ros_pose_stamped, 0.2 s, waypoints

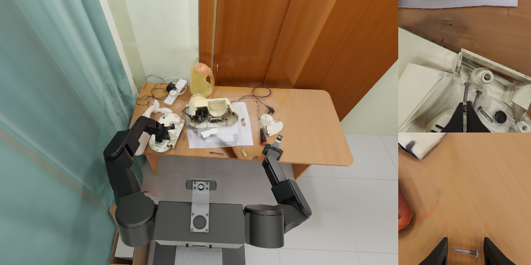R 510 -412 16, 55 -28 -79, -46 -89 0, 33. L 554 216 42, 9 -46 -88, -98 -18 -1, 3. Camera -139 -5 1194, 54 3 -84, 4 -100 0
right_pose: {position: {x: 0.5101, y: -0.4119, z: 0.0160}, orientation: {x: 0.919, y: -0.224, z: 0.316, w: 0.076}}
right_gripper: {position: 0.0327}
left_pose: {position: {x: 0.5538, y: 0.2155, z: 0.0421}, orientation: {x: 0.746, y: -0.620, z: 0.189, w: 0.152}}
left_gripper: {position: 0.0030}

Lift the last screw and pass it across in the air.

right_pose: {position: {x: 0.5101, y: -0.4133, z: 0.0287}, orientation: {x: 0.928, y: -0.174, z: 0.325, w: 0.057}}
right_gripper: {position: 0.0339}
left_pose: {position: {x: 0.5539, y: 0.2153, z: 0.0427}, orientation: {x: 0.745, y: -0.621, z: 0.188, w: 0.155}}
left_gripper: {position: 0.0000}
